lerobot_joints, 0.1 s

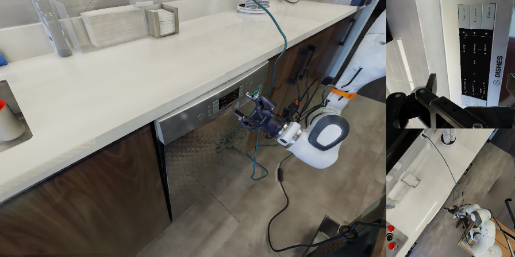R joints -51 75 21 -125 116 80 65, 544 -4 -94, 92 25 30, 29 8 -95, 88. Camera 237 490 296, 55 -48 -68, -66 -75 1
{"j1.pos": -51.5, "j2.pos": 75.0, "j3.pos": 21.1, "j4.pos": -124.7, "j5.pos": 116.5, "j6.pos": 80.2, "j7.pos": 65.2, "grip.pos": 100}

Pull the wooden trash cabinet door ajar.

{"j1.pos": -53.2, "j2.pos": 73.5, "j3.pos": 16.3, "j4.pos": -127.5, "j5.pos": 116.0, "j6.pos": 83.7, "j7.pos": 66.1, "grip.pos": 100}
